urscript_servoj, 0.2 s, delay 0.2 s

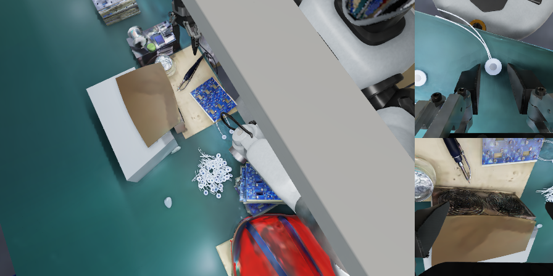R joints -52 -57 -3 129 -56 34 27, 286 -300 218, 19 37 -91, -21 92 33, 97. L joints 126 70 -68 -125 -24 0 39, 213 66 15, -25 -9 -96, -31 95 -1, 31. Camera 451 160 912, -11 -21 -97, -88 47 0
servoj([-0.9032, -0.9865, -0.0487, 2.2469, -0.9731, 0.6016, 0.4730]) # right
rq_move(3) # right
servoj([2.1957, 1.2171, -1.1924, -2.1757, -0.4138, 0.0020, 0.6746]) # left
rq_move(175) # left

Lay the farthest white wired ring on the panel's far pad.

rq_move(1) # right
servoj([2.2056, 1.2201, -1.1882, -2.1684, -0.4081, 0.0022, 0.6714]) # left
rq_move(255) # left
